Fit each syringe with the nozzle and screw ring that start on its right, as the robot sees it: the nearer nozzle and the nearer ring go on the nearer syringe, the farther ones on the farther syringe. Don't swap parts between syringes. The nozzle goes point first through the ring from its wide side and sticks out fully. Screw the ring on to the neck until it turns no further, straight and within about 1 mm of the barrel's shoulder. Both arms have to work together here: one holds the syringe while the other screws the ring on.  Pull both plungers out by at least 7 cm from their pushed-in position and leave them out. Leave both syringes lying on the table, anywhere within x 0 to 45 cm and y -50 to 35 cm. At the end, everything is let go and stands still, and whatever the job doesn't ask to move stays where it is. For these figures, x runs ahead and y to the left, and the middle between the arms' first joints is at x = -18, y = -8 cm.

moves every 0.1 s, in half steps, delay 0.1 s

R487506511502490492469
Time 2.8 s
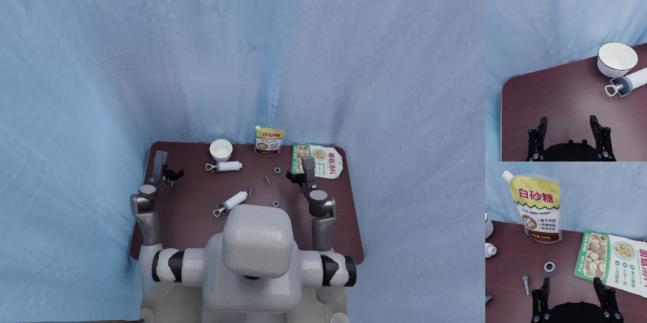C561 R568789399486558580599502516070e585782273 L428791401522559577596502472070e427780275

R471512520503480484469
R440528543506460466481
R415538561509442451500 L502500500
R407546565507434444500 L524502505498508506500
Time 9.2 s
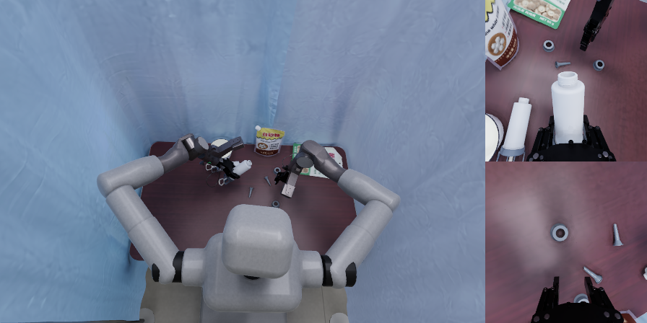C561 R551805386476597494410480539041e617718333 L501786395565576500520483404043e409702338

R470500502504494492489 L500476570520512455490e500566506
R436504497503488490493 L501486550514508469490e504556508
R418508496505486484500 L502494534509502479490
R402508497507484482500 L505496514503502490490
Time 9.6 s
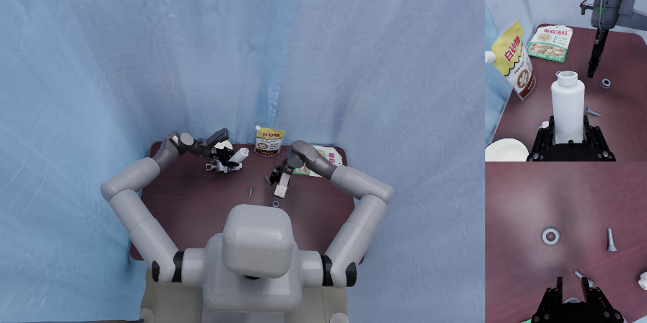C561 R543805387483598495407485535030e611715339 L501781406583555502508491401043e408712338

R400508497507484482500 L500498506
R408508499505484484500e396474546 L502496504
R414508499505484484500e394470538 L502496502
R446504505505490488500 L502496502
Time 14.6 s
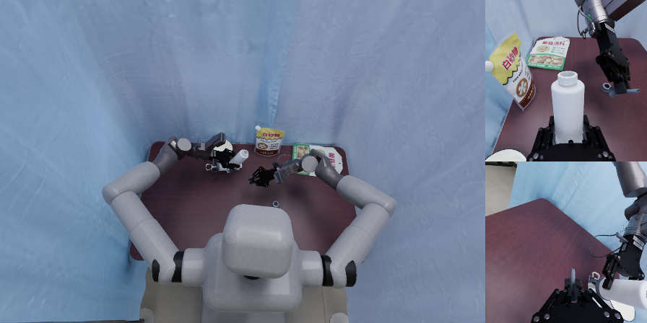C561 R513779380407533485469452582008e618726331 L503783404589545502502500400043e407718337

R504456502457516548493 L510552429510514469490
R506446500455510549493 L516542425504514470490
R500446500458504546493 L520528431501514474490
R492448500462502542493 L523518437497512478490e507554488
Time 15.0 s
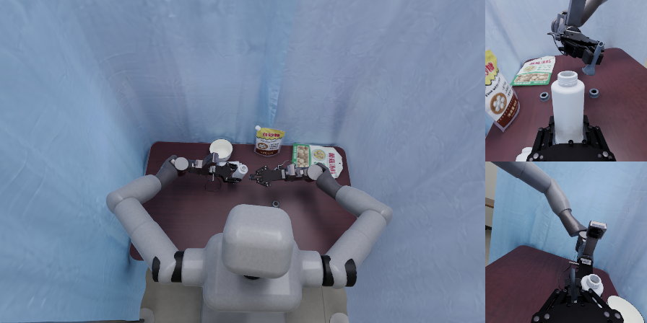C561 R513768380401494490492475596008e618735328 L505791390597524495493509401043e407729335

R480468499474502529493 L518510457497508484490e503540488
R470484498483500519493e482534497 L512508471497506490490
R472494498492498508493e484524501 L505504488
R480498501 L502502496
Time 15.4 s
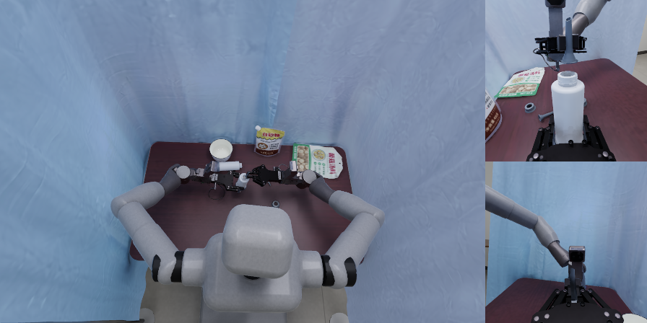C561 R509762379404474493496490599008e615742327 L509792382598515489488508401043e408735333

R490500505
R496498502
hold
hold
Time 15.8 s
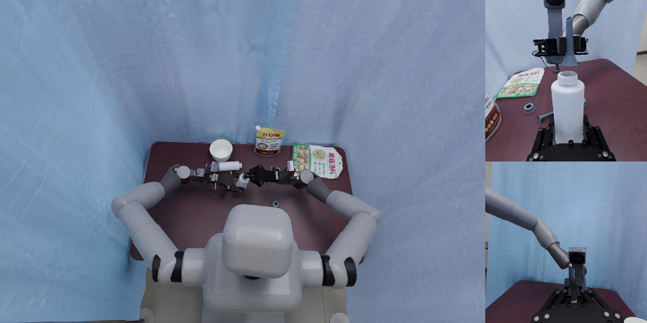C561 R507762380404473493496491599008e613743328 L509792382598515489488508401043e408736334

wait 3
R500502502
R502506502
R502512502
R502514502
R500514502
R500514502
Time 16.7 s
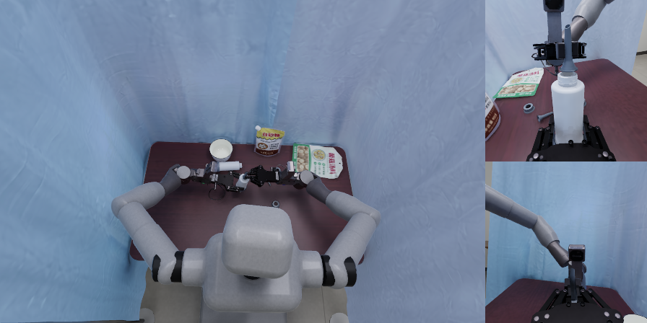C561 R507764380404473493496490599008e613744328 L509793382598515489487508401043e408736334

R500510502
R498506502
hold
hold
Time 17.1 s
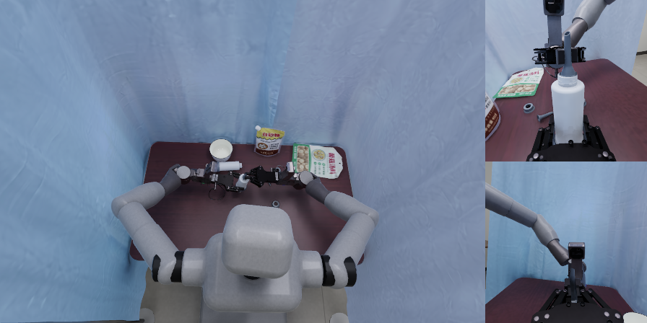C561 R507766380404473493496490599008e611745328 L509793382598515489487508401043e408736334

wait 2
R500502500498500500521
R500502500498500500521
R500502500500500500516
hold
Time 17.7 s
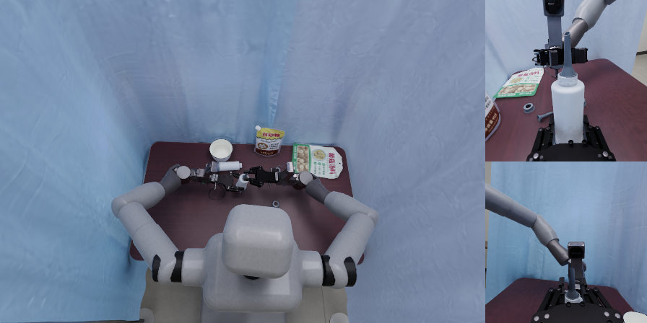C561 R507766380404473494496491600025e611745328 L509793382598515489487508401043e408736334

hold
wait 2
R510498499
R520496501
R537502510512502491518
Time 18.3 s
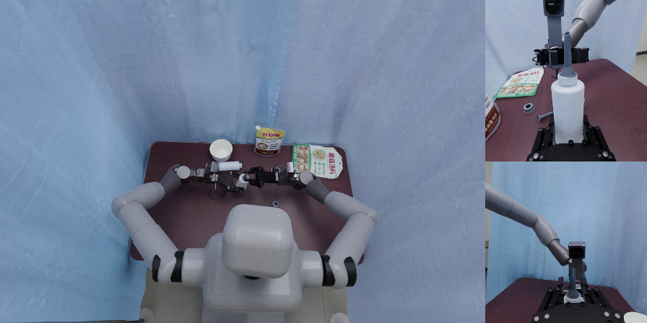C561 R508766380404473493495491599027e612745328 L509793382598515489487508401043e408736334

R543506518525502483518
R540518532546504469511
R528530541562504459500
R523530547570504454500
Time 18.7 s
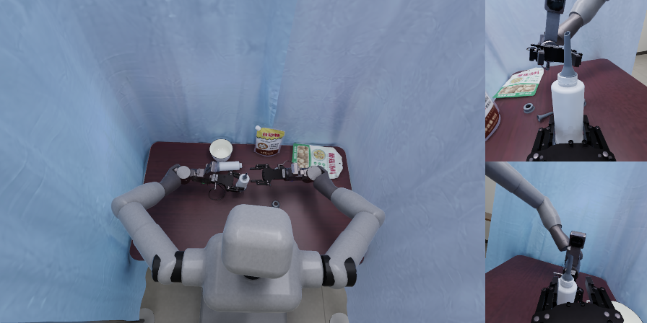C561 R515770383401492490493468594044e615740328 L509793382598515489487508401043e408736334

R523528547574504454500e518472499
R522528535568498456500e519482489
R522524529562496457500
R522526501546482455500
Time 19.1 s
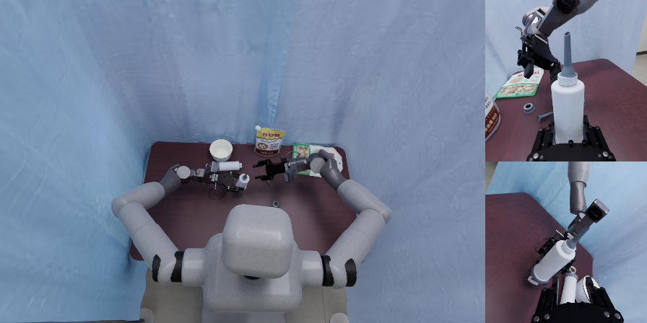C561 R519779391405530495475432569044e618733329 L509793382598515489487508401043e408736334

R523526475530472456500
R525532453515464453500
R526536434505458450500
R524534431501456450500
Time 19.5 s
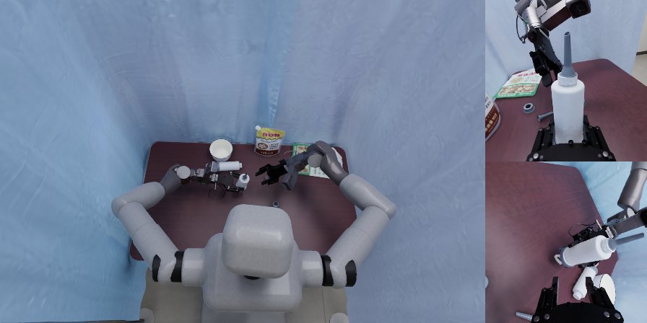C561 R525787384423562484438436546044e618727331 L509793382598515489487508401043e408736334

R524534431501456452500e470470532
R527534442510450457500e468470532
R527534452518444463500
R535534472530436468500
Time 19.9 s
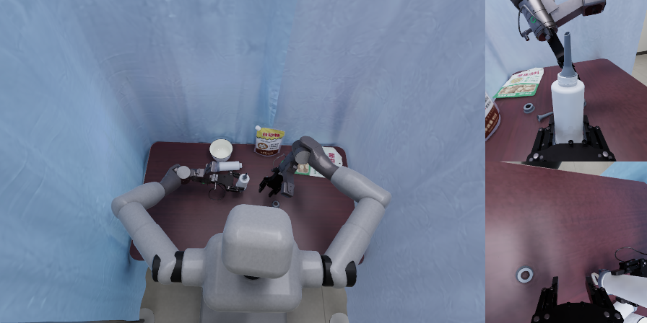C561 R532795371457584466410461517044e613721337 L509793382598515489487508401043e408736334

R537530484539430478500
R536528494543426484500e498488502
R534526494541422488500e508502494
R536522496537430486500
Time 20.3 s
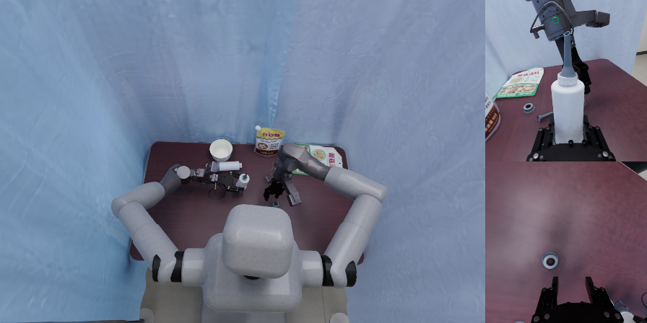C561 R540802369488597480411480459044e610718339 L509793382598515489487508401043e408736334

R528522494534440490500
R528512496524456491500
R518506493514474493500e506474496
R510502497508488498500
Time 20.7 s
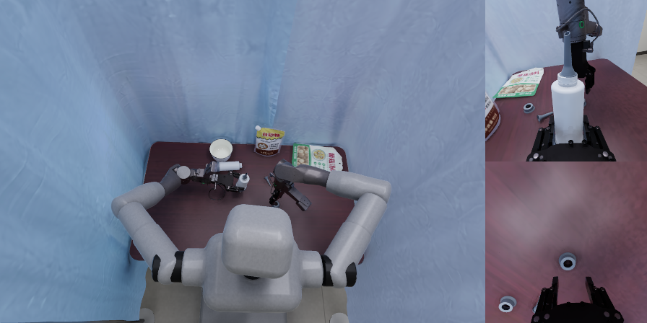C561 R545806369499600498432498427044e612713338 L509793382598515489487508401043e408736334

R504500498
hold
hold
hold
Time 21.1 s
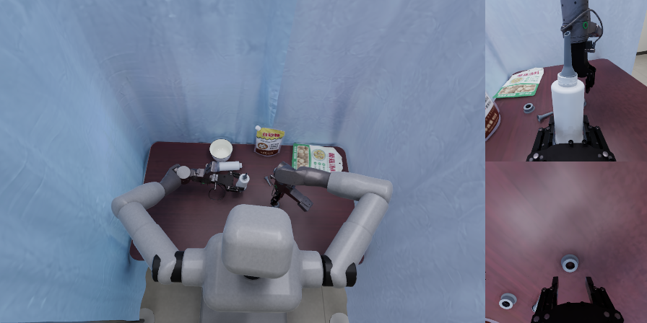C561 R546807369500600500434500424044e612712338 L509793382598515489487508401043e408736334

R500512500
R500526500
R500540500e485500511
R498546500e479494515
R506542502
